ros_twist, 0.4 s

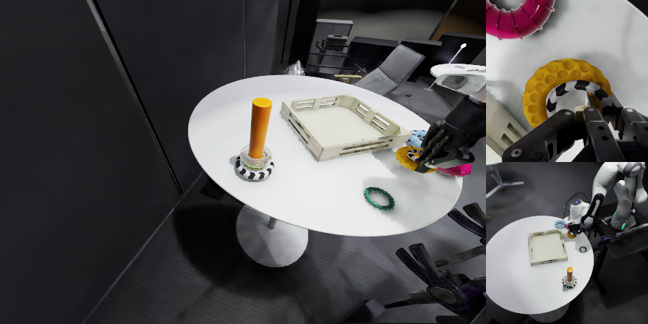R 411 -32 47, -1 3 -100, -68 73 3, 17. Camera 344 496 350, 62 -30 -72, -42 -91 1

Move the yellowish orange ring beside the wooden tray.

twist: {linear: {x: -0.004, y: 0.006, z: -0.025}, angular: {x: 0.01, y: 0.00, z: -0.03}}
gripper: {position: 0.000}
